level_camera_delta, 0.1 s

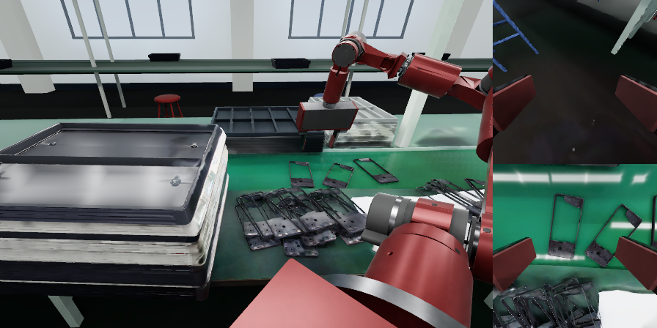R 233 329 703, -2 96 27, 100 0 8, 92. L -675 813 10, -55 66 52, 68 -1 73, 91. Base. Head -48 30. Camera 457, 0 50 87, 100 0 0

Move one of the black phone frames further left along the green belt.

R494512501495502500500 L500500500500500500499 B500500499 E501500
